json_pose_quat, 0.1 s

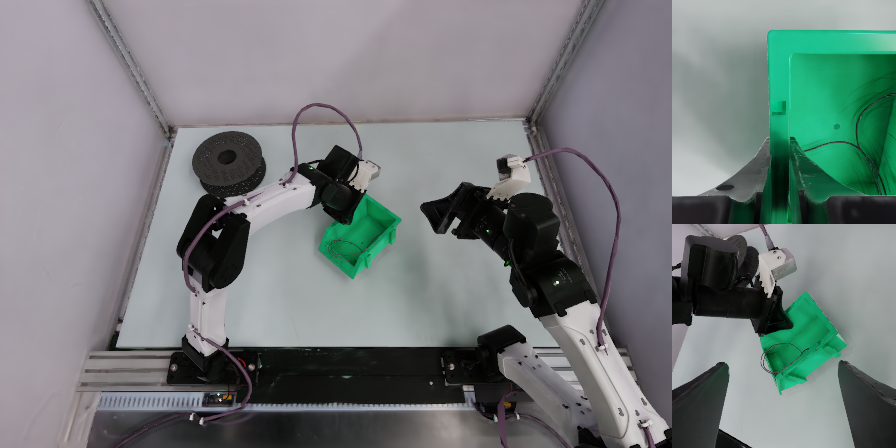R 233 -181 315, 86 43 -26, 25 -81 -53, 80. L 352 -1 85, 30 -41 -86, -70 -71 10, 9. Camera -183 -6 965, 51 4 -86, 0 -100 -4
{"right": {"position": [0.233, -0.181, 0.315], "rotation": [0.302, -0.794, 0.045, -0.526], "gripper": 0.080}, "left": {"position": [0.352, -0.001, 0.085], "rotation": [0.141, 0.898, -0.354, 0.220], "gripper": 0.009}}

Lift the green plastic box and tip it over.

{"right": {"position": [0.223, -0.164, 0.315], "rotation": [0.315, -0.749, -0.067, -0.579], "gripper": 0.073}, "left": {"position": [0.343, -0.030, 0.114], "rotation": [0.306, 0.895, -0.269, 0.181], "gripper": 0.000}}
